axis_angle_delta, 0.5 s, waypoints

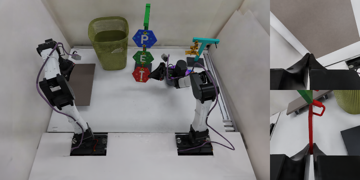R 390 -59 130, 15 99 1, 90 -13 -41, 6. L 340 448 165, 13 -11 -99, -51 -86 3, 0. Camera -190 44 943, 50 -1 -87, -1 -100 0

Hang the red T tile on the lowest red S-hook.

right position: 0.5 -0.1 -0.1; rotation: 0.09 -0.12 -0.99 0.6; gripper: 0.0
left position: 0.0 0.0 0.0; rotation: 0.40 -0.17 0.90 0.1
